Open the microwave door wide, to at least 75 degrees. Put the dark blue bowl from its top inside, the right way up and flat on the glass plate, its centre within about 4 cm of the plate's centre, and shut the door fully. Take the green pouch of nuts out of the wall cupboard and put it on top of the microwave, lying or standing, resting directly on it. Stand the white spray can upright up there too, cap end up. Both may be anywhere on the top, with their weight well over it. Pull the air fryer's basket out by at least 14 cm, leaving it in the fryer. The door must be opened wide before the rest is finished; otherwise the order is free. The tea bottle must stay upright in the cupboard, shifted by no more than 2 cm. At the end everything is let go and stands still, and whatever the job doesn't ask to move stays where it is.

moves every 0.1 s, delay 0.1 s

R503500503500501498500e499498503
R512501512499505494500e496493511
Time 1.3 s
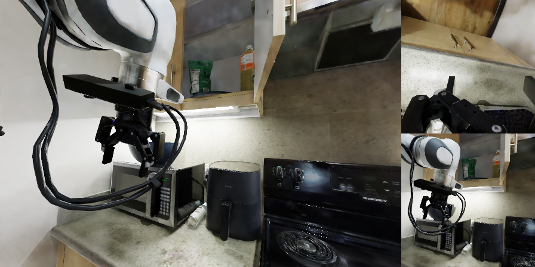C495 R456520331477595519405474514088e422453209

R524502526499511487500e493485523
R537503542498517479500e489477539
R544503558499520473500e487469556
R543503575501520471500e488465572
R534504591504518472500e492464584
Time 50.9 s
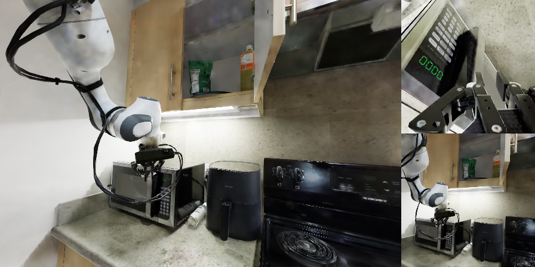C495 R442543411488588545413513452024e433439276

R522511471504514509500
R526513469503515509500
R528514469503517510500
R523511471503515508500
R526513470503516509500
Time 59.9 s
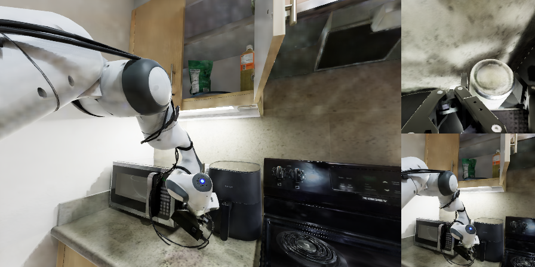C495 R492597436490572568416457533057e456475322

R499499498500500500460
R499499498500500500460
R499499498500500500460
R499499498500500500460
R499499498
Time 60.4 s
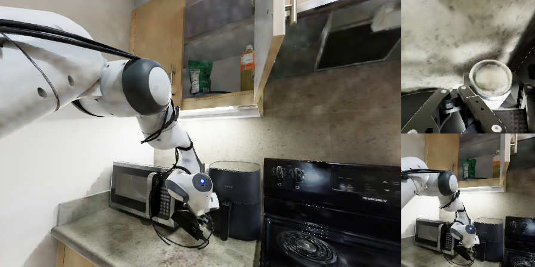C495 R492597436490572568416457533053e456475322

R499499498
R499499498
hold
R497493489
R494488480
R491482469
R488478461
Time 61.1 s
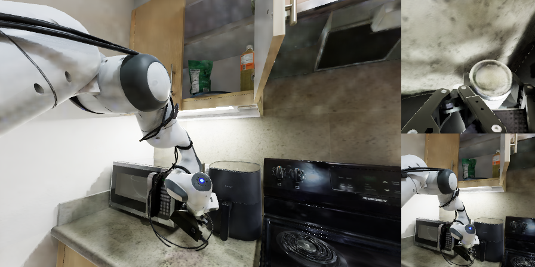C495 R491597432490573567416457534053e456473320

R489478469
R487478466
R485479465503498500490
R482480461503498500490
R482481457503497500490
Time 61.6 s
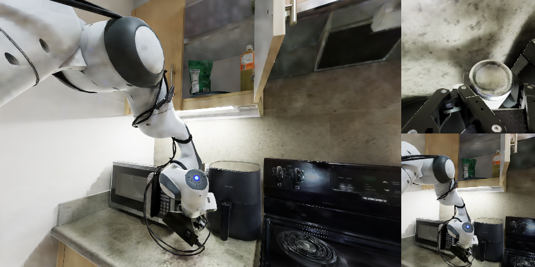C495 R488593418491574566416458535053e454463313

R483481456504495501490
R484482457505494501490
R487484457505493502490
R490486457506491502490
R493487457506490502490
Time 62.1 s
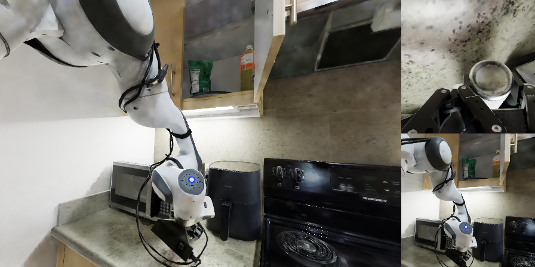C495 R483592398487575565415458532053e452454302

R495489457505489501490
R496490456505488501490
R496490458505487501490
R496489473505490501490
R496491478505491501490
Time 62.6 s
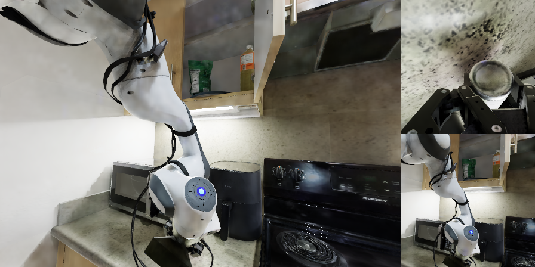C495 R482592381479574564413456522053e453449295

R496493482505492501490
R496495484505492501490
R498496486505493501490
R500495491505494500490
R501496497505495500490
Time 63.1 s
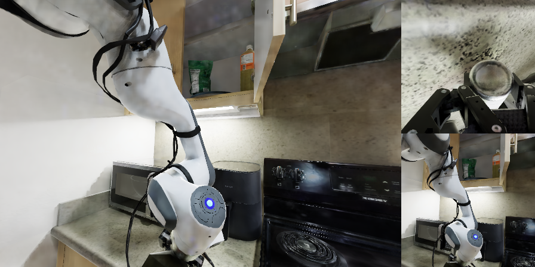C495 R480594372474573563412455516053e453447291

R501497501505496500490
R500498504505496500490
R501500505504497500490
R502502506504497500490
R502504506504498500490
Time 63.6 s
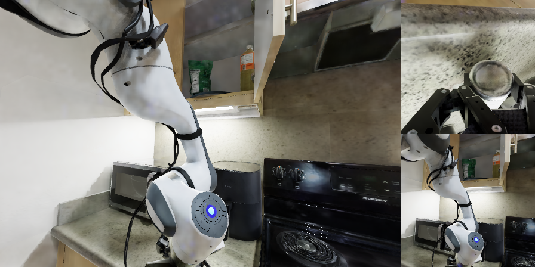C495 R479595369472573562412455514053e454447290

R503504508504498500490
R504502509505498500490
R505500510505499500490
R506499511505499500490
R506499511505499500490
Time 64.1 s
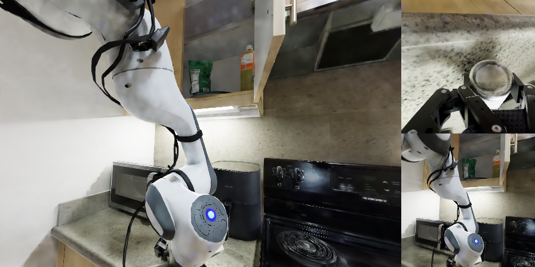C495 R479597367471573562412455513053e455448291

R506499511505499500490
R506499511504500500490
R506500509
R504500507
R502500504
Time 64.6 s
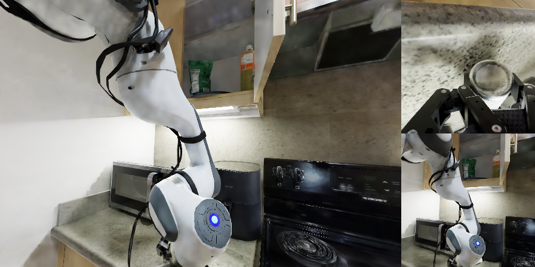C495 R480596369471571564412454511053e456448292

R500500502
hold
hold
R499499500499500500514
R499499500499500500513
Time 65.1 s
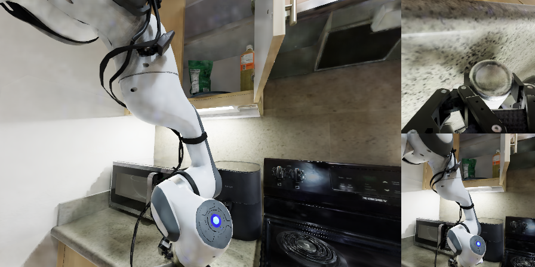C495 R480596370471571564412454511053e456449292

R499499503492496501513
R499499505486493501507
R499499507479490502500
R500499509475490501500
R501501511473490499500
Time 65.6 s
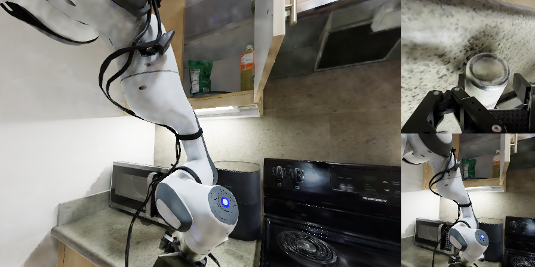C495 R480595372464576554412453508065e456449293

R503503511473491498500
R506506511473492496500
R506509512473492496500
R506511513473493494500
R507512515473494492500
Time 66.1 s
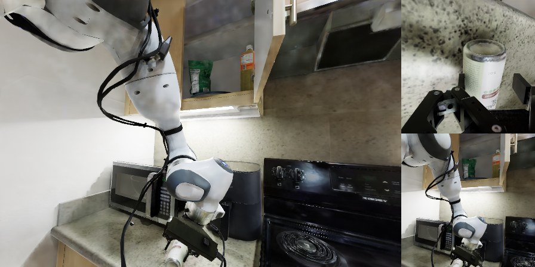C495 R480594376460589523410457509065e453451297

R508512516475495490500
R508512516478496489500
R508511514481497490500
R508509510486498492500
R508507508487499493500
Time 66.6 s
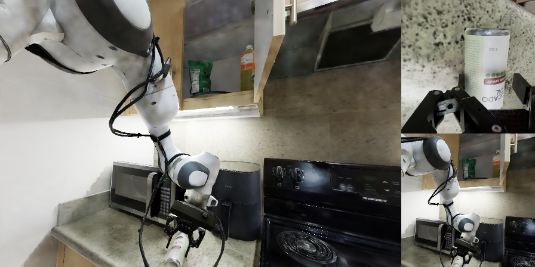C495 R480596381468595497406468511065e451456306

R509506507487499492500
R509505507486498491500
R508505510486498491500
R506504508489499492500
R507504506492500494500
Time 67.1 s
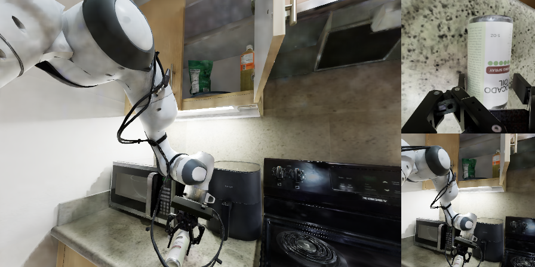C495 R481597384474595483404476511065e450461312

R507504503495500495500
R508502500496501496500
R507501499496501496500
R506500499496501496500
R503500501497501497500
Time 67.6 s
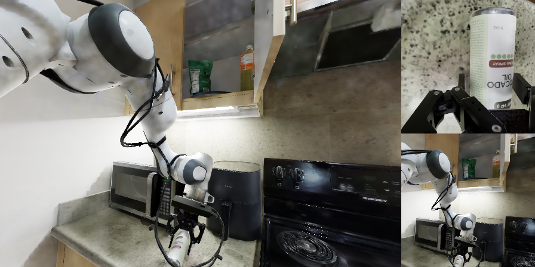C495 R482598384476595480403478512065e450463314

R501501501498500498500
hold
hold
hold
hold
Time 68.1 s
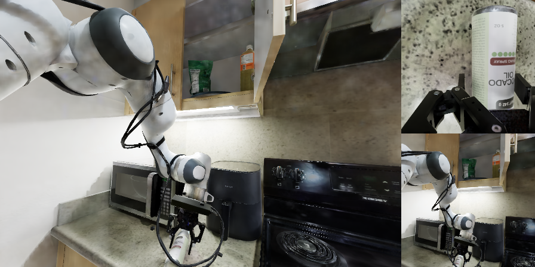C495 R482599385478595478403481512065e449463314

hold
hold
R499499500500500500460
R499499500500500500460
R499499500500500500460
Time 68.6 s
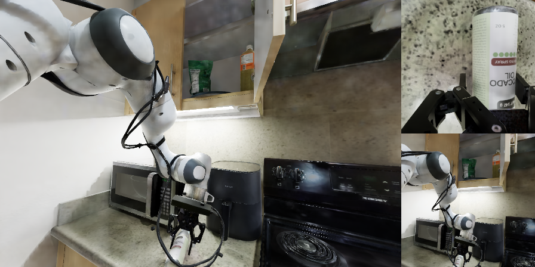C495 R482599384478595478403481512058e449463315

R500499500500500500460
R500499500500500500460
R500499500500500500460
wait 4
R498475497506500502490
R496452495511499503490
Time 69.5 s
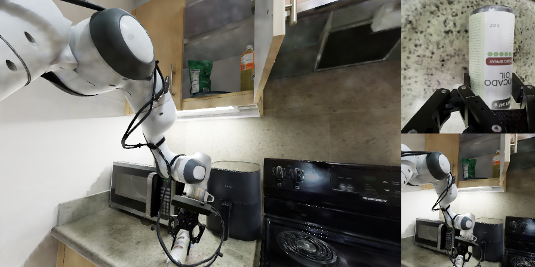C495 R483598385478595478403481512053e449462313

R492430493517498505490
R487415489522497507490
R481410488527497509490
R476412488530497510490
R475418489531497510490
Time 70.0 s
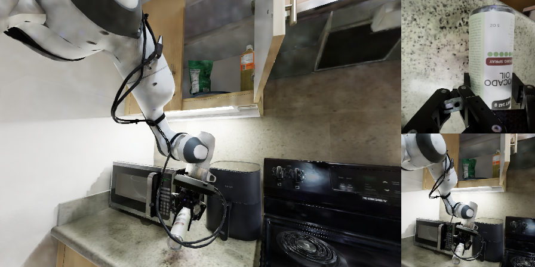C495 R481571385472596498404472505053e447449296

R474423490531497509490
R476426492531497508490
R477428494531497507490
R478428495531497506490
R479428495531497506490
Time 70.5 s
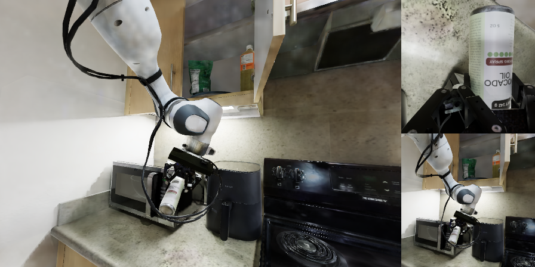C495 R474545385461588525408462492053e442439274

R480427494531497506490
R480427493531498507490
R481426492530498507490
R481426492530497507490
R486448493523498505490
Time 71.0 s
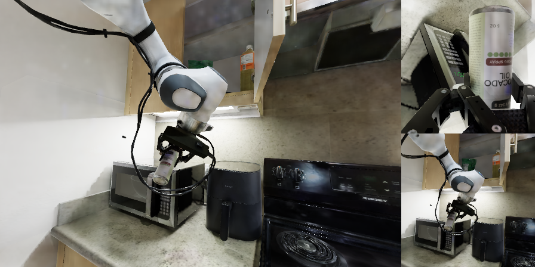C495 R467517386452571552412459475053e436437255

R491471494515499503490
R495490495509500501490
R497499498506500501490
R498501500505500501490
R499500501505500501490
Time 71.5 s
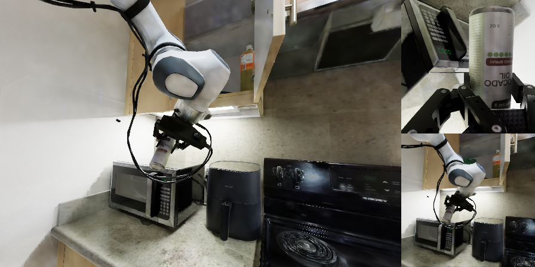C495 R464507384449562559414460469053e433437247

R501500500504501500490
hold
R501499500
R501498501
hold
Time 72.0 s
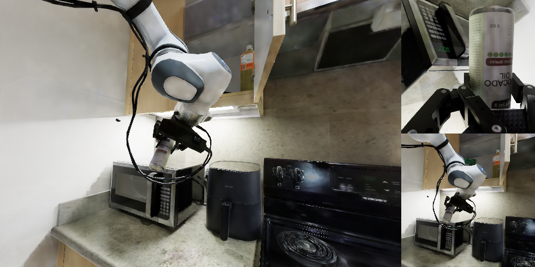C495 R464507384449560562414460467053e433437246

hold
hold
hold
R492500513502499499490
R483499525505498499490
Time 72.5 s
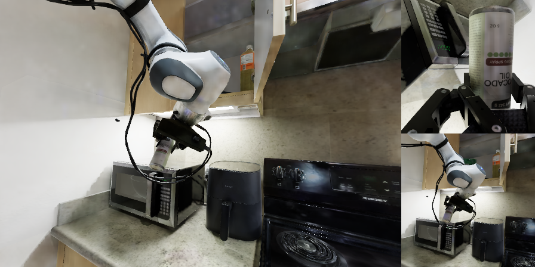C495 R464507384449559563414461467053e433437246

R475499536507497498490
R472501542507496498490
R473503545507496498490
R476502547507496497490
R478500549508496497490
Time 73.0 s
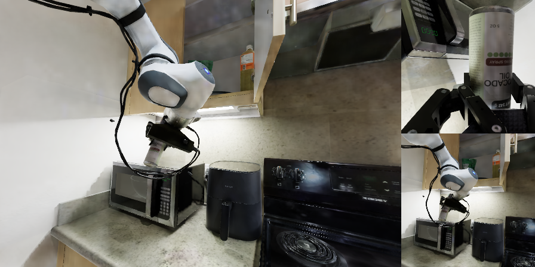C495 R453505395448554567415465461053e434437249

R478499551508496497490
R477498552508496497490
R477499552508496497490
R476499553508496497490
R476499553509496497490
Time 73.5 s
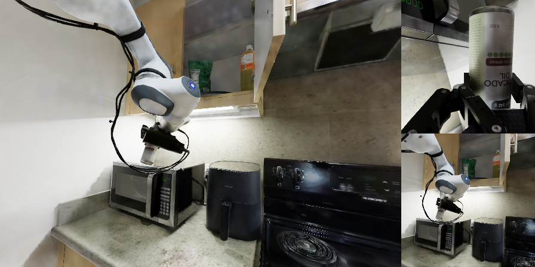C495 R443504409447548570415472455053e435437259

R476499554509497497490
R476499554509497497490
R476499555509496497490
R476498555509496497490
R476498556509496497490
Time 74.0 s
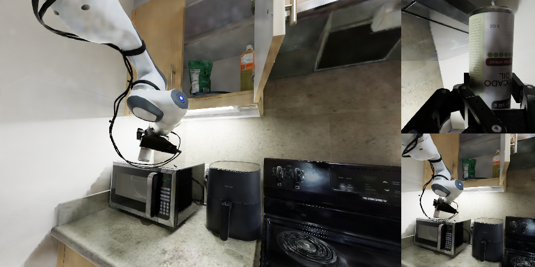C495 R432503424445541573417479449053e435438270

R476498556509497497490
R476499557509497498490
R476499557510497498490
R476500558510496498490
R483503560510496497490
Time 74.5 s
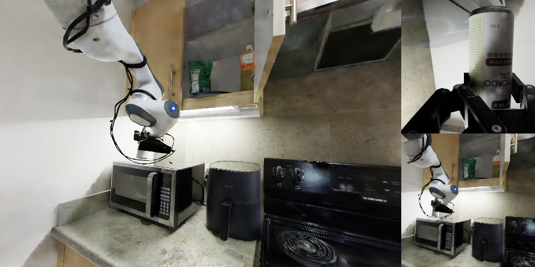C495 R422502439443534575418487444053e435441283

R489505563509497497490
R494506564509497498490
R499509562509498498490
R502510557508498499490
R504510550507498499490
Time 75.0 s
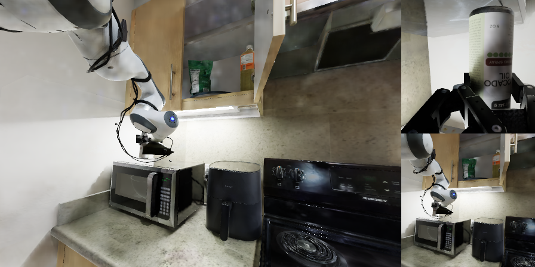C495 R418504455441529576420495440053e435448297

R504508543506498500490
R504505537505498500490
R503502528504498501490
R503503521504498501490
R502505516503498501490
